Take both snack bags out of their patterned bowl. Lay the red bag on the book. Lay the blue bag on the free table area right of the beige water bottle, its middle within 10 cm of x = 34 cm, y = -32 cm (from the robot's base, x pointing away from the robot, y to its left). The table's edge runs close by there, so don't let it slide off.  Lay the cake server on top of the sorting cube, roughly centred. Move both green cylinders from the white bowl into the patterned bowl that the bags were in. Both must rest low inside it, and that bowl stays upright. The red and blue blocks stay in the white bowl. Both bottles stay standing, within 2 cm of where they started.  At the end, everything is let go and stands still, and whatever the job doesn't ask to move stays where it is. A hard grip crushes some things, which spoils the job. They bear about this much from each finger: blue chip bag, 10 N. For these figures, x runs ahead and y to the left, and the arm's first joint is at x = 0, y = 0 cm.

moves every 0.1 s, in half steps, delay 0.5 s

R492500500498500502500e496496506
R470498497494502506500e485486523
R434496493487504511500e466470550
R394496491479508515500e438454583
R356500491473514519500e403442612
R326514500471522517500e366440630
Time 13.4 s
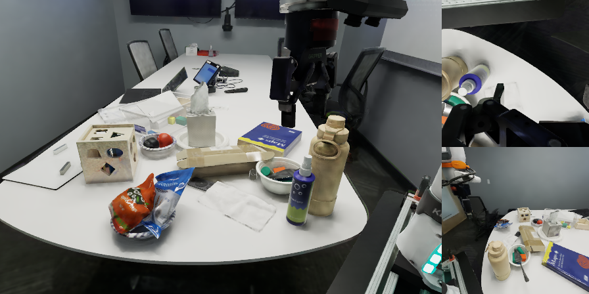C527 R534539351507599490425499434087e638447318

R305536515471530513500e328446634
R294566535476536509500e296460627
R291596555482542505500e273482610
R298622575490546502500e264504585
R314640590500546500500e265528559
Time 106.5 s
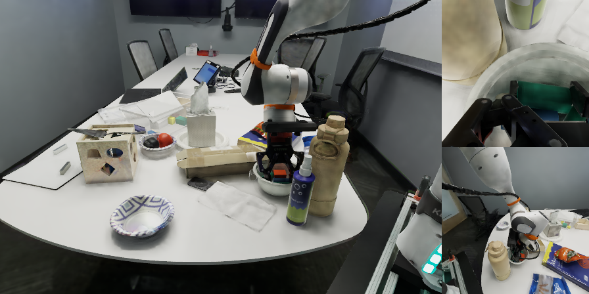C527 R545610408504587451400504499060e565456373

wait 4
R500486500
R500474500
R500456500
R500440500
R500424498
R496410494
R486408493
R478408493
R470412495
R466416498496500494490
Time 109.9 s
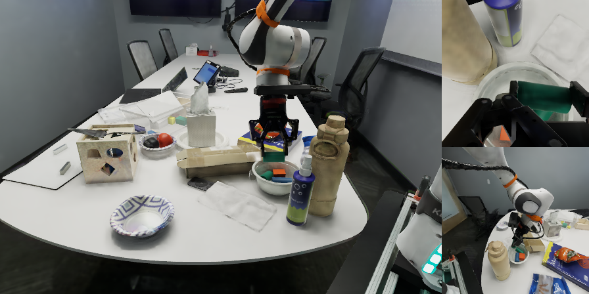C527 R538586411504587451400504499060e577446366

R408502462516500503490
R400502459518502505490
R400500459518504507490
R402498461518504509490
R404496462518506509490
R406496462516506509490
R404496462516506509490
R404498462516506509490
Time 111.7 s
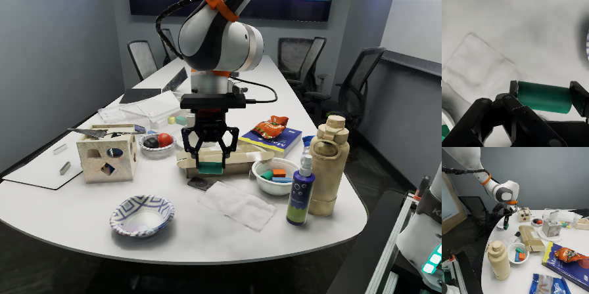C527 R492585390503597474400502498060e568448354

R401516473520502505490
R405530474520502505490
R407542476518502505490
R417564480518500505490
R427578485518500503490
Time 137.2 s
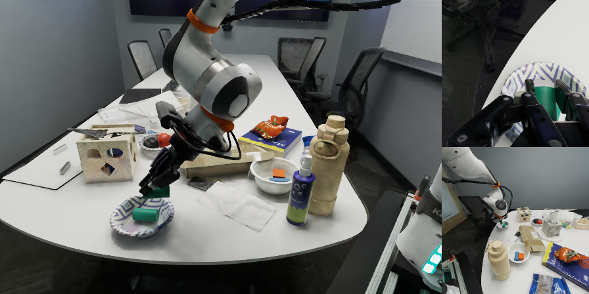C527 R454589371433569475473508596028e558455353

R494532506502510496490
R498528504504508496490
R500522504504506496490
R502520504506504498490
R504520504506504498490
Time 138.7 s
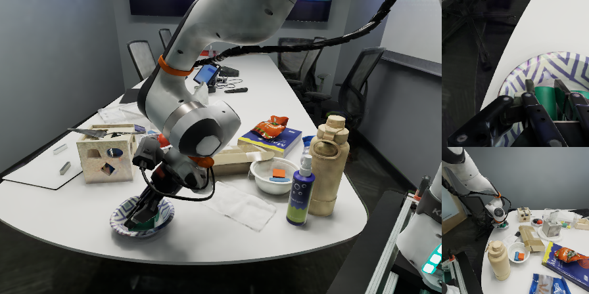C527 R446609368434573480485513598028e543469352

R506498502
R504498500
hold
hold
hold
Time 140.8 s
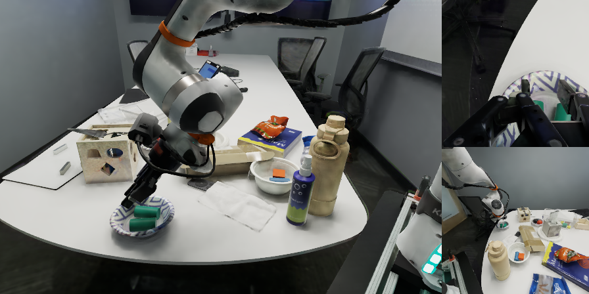C527 R446592371434573484486509599037e552459350

R522510493494500494500
R514516495494500494500
R510514496494498496500
R506510496
R502506498
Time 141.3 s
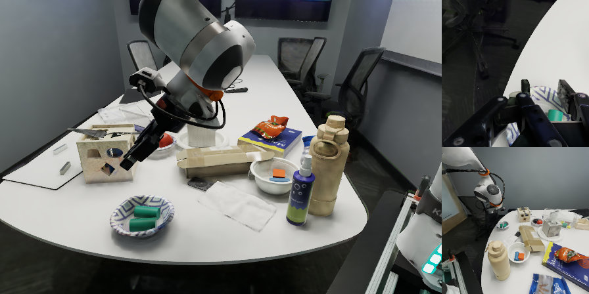C527 R449569371432572484486509599037e567448349

R498502496
R496500496
R496500496
hold
hold
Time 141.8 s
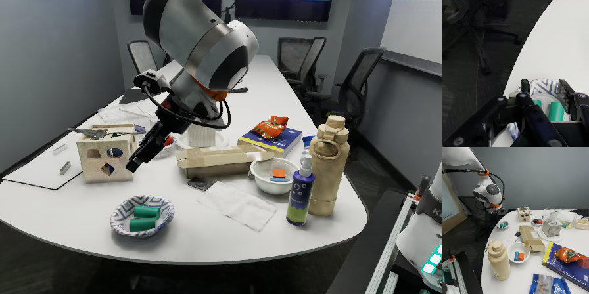C527 R452571370434574483487510599037e568447349

hold
hold
hold
hold
hold
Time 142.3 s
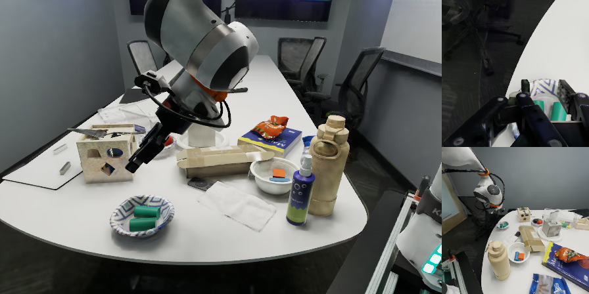C527 R452571370434573482486512598037e568447349

hold
hold
hold
hold
hold
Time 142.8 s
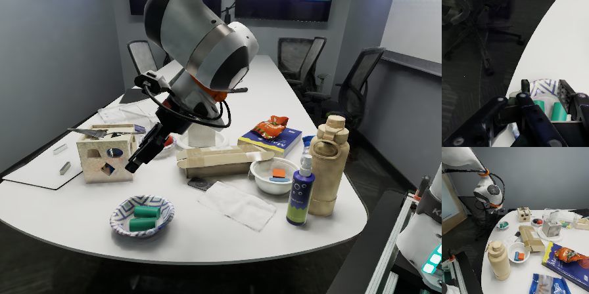C527 R452571370434573482486512598037e568447349

hold
hold
hold
hold
hold
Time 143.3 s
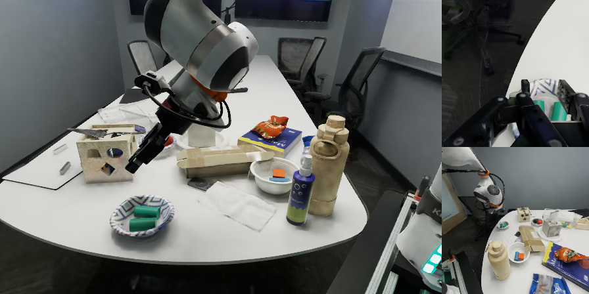C527 R452571370434573482486512598037e568447349

done
